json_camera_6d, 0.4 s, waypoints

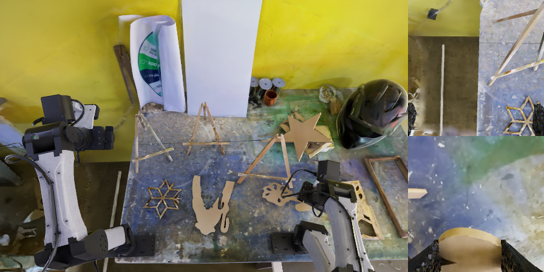R 386 231 890, 10 32 94, 87 44 -24, 48. L -331 7 746, -1 1 100, 100 -2 1, 94. Camera 955, -1 -51 -86
{"right": {"position": [0.386, 0.231, 0.890], "rotation": [0.490, -0.841, 0.229, 0.865, 0.438, -0.244], "gripper": 0.048}, "left": {"position": [-0.331, 0.007, 0.746], "rotation": [-0.018, -1.000, 0.010, 1.000, -0.018, 0.006], "gripper": 0.094}}

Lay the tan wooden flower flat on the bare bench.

{"right": {"position": [0.385, 0.263, 0.907], "rotation": [0.495, -0.761, 0.419, 0.869, 0.425, -0.255], "gripper": 0.034}, "left": {"position": [-0.331, 0.007, 0.746], "rotation": [-0.018, -1.000, 0.010, 1.000, -0.018, 0.005], "gripper": 0.094}}
